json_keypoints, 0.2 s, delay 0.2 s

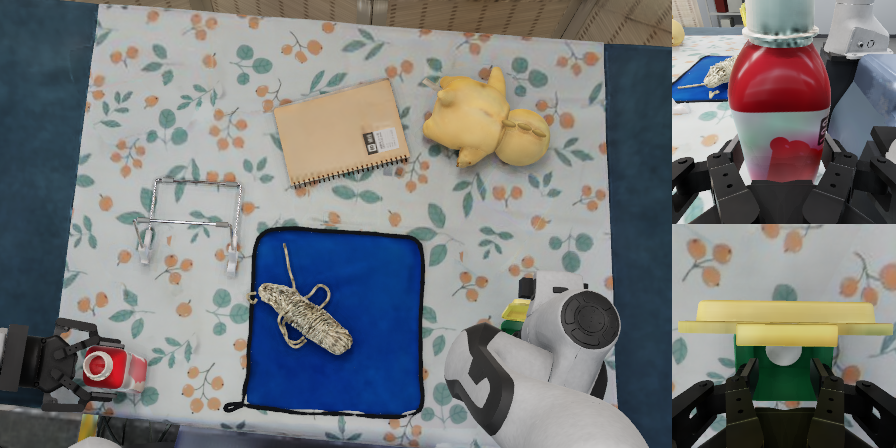R 309 -355 68, -1 -1 -100, 3 -100 1, 46. L 196 269 75, 3 -92 -38, -100 -4 1, 65. Camera 158 -77 1356, 23 3 -97, 13 -99 0
{"right": {"points": [310.3, -354.4, 187.9, 308.3, -322.1, 67.7, 310.0, -388.4, 68.1]}, "left": {"points": [192.1, 379.8, 120.4, 153.7, 267.2, 75.1, 238.4, 270.5, 74.6]}}

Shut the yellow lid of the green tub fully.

{"right": {"points": [312.8, -354.3, 190.4, 312.0, -322.2, 70.2, 313.0, -387.6, 70.5]}, "left": {"points": [192.0, 379.5, 120.2, 143.7, 266.6, 74.9, 248.1, 270.6, 74.2]}}
